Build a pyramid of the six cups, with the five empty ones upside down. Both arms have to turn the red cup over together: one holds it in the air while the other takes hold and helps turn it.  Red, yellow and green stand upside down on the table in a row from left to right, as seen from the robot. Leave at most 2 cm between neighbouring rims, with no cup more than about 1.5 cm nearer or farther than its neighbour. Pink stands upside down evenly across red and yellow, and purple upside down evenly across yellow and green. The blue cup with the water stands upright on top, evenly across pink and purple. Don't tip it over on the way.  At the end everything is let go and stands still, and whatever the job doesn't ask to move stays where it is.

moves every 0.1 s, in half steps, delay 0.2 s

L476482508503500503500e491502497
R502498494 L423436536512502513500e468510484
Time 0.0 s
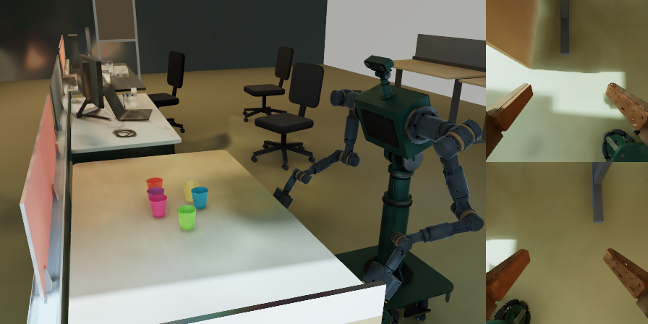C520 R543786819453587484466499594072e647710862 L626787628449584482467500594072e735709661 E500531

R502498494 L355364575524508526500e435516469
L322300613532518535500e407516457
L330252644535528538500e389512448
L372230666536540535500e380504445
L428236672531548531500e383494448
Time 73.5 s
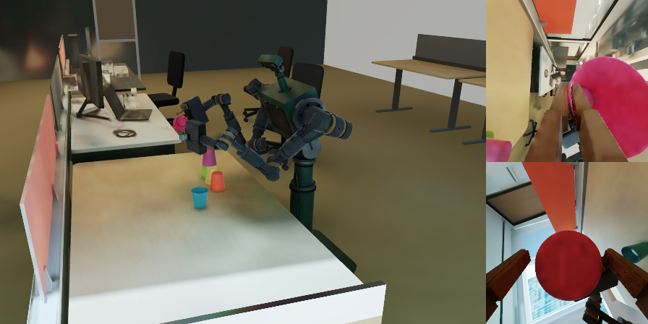C520 R428633768447518417537593496071e509685832 L429640755429497570499400494003e537683737 E512549

R501500498500498500484
R500500500500500500491
Re489506510
Re488506512 L500500500500500500528
L500498500500500500528
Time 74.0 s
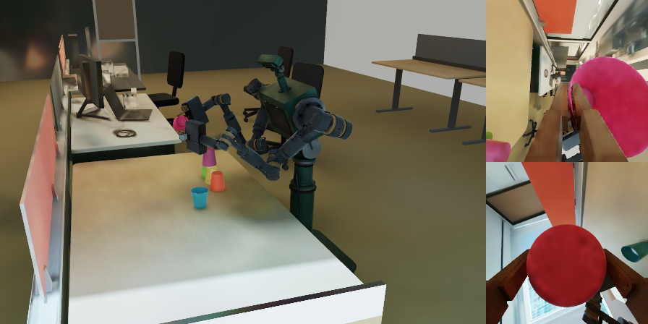C520 R429633767448518416537593497060e509685832 L429641755429497570499400494003e537683737 E512549

R499492509500500500506 L501492491500500500520
R499486518 L501484482500500500509
R497484521 L502480478
R498484522 L502480478
R499486518 L501486482
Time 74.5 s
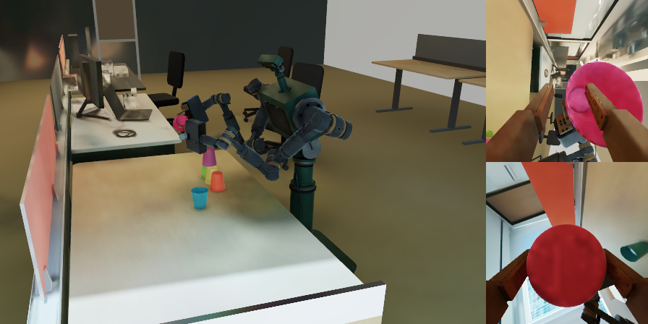C520 R429632769448519416537593498060e506685833 L429638753429497571499400495030e536682736 E512549

R498492508 L501492491
R499498502
hold
hold
hold
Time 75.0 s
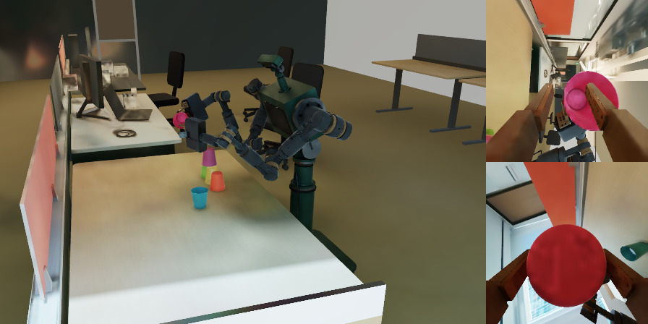C520 R428630771448518416537593497060e504684833 L429637751429497571499400495030e535682733 E512549

L501504498496500500500e497502489
L503516495482500499500e494510466
L507536488464500497500e494518436
L511554478448500497500e493522407
L516572465437500497500e495522383
L523588451427498494500e500518363
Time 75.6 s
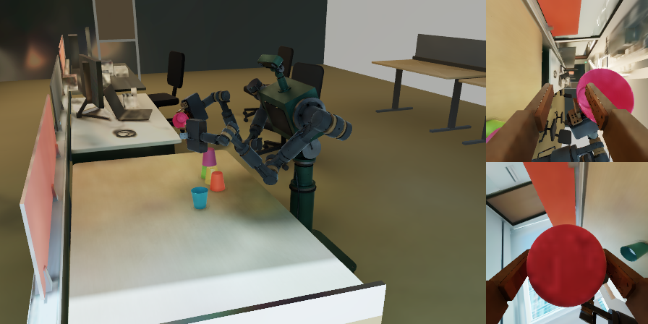C520 R428630772448519417537593497060e504684833 L431642749429511570498401513030e534684724 E512549

L528602433422494491500e506508350
L535608414421494492500e513496345
L541610396422494491500e521484347
L545604385425492490500e526472355
L549592383432490490500e529464369
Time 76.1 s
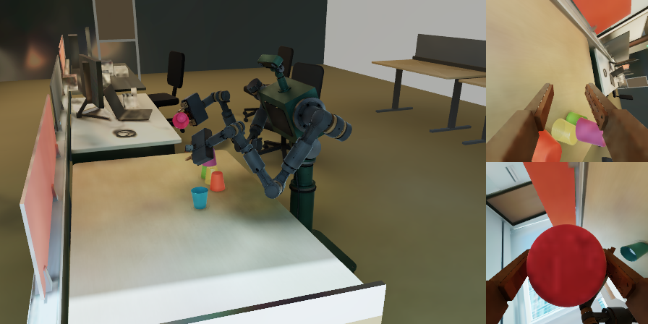C520 R428630772448519417537593497060e504684833 L438668732430557543490432573030e536686688 E512549

L551580386441490490500e533460387
L547562398451494492500e531464409
L538542420465496493500e526470434
L523522453479496497500e514480462
L509508482491498499500e506492485
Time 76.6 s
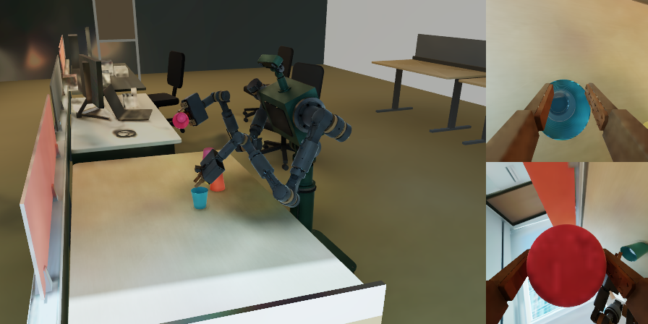C520 R428630772448519417537593497060e504684833 L450689704434575501480481596030e542679659 E512549

L502502497
hold
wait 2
R507510492508498502500e503500499
R526540471527494509500e507498497
R550576451552486519500e512498496
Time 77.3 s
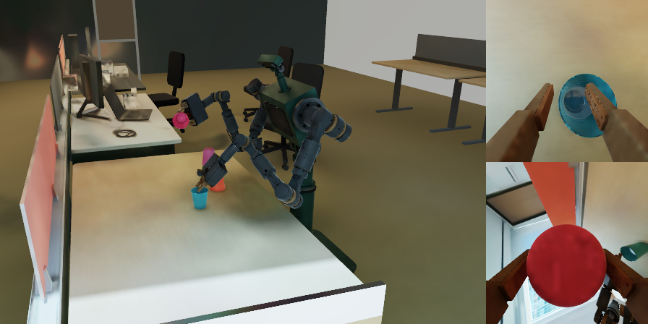C520 R429631771449520417537593499060e504684833 L452691700435576495478488597030e544676655 E512549

R572606445574480528500e517496491
R584618457589476534500e521494489
R590620477599470538500e524492487
R591608500599470541500e526492488
R584586520596472538500e528494489
